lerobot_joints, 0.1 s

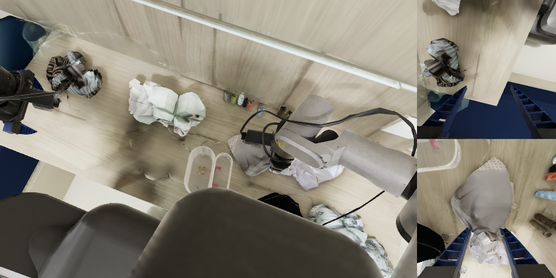R joints -76 -40 88 -89 106 -67 64, 356 -105 60, 0 0 -100, 99 11 0, 62. L joints -64 114 -101 -95 -67 -46 -1, 203 561 168, 0 0 -100, -96 -28 1, 101. Camera 120 20 906, 24 9 -97, 36 -93 0
{"right_j1.pos": -75.6, "right_j2.pos": -40.1, "right_j3.pos": 87.5, "right_j4.pos": -89.0, "right_j5.pos": 106.3, "right_j6.pos": -66.6, "right_j7.pos": 64.2, "right_grip.pos": 61, "left_j1.pos": -64.2, "left_j2.pos": 114.3, "left_j3.pos": -101.4, "left_j4.pos": -95.5, "left_j5.pos": -66.6, "left_j6.pos": -46.4, "left_j7.pos": -1.0, "left_grip.pos": 99}

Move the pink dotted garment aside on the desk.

{"right_j1.pos": -74.9, "right_j2.pos": -39.7, "right_j3.pos": 87.9, "right_j4.pos": -88.5, "right_j5.pos": 107.0, "right_j6.pos": -65.9, "right_j7.pos": 64.3, "right_grip.pos": 85, "left_j1.pos": -64.2, "left_j2.pos": 114.3, "left_j3.pos": -101.4, "left_j4.pos": -95.5, "left_j5.pos": -66.6, "left_j6.pos": -46.4, "left_j7.pos": -1.0, "left_grip.pos": 100}
